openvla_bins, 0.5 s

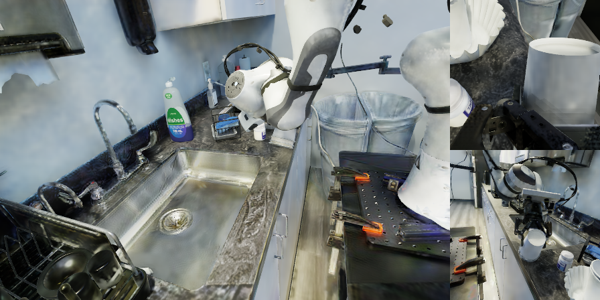R 227 -90 820, 60 20 78, 75 19 -63, 75. Camera 431, -14 -87 -48

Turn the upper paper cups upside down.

115 143 117 173 141 92 217
